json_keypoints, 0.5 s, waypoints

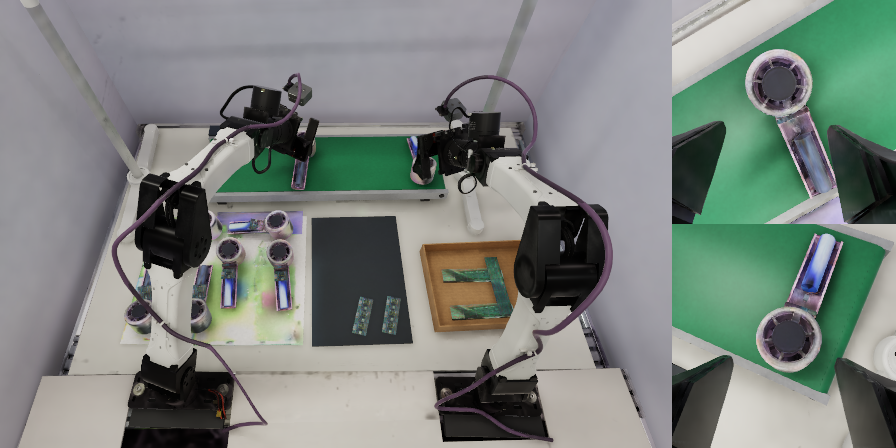R 508 -226 127, 70 37 -61, 42 -91 -8, 82. L 563 114 124, 68 -36 -63, -48 -88 -2, 83. Camera -113 9 851, 52 0 -86, 2 -100 2
{"right": {"points": [424.4, -270.4, 200.3, 486.9, -179.2, 131.0, 529.6, -272.0, 123.2]}, "left": {"points": [481.1, 157.8, 199.9, 538.7, 69.2, 123.3, 587.9, 159.1, 124.9]}}

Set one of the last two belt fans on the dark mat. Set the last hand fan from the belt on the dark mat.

{"right": {"points": [425.6, -270.8, 205.7, 486.7, -177.7, 137.5, 532.3, -269.8, 130.4]}, "left": {"points": [499.6, 149.9, 204.8, 562.0, 62.6, 130.3, 610.9, 153.6, 136.5]}}
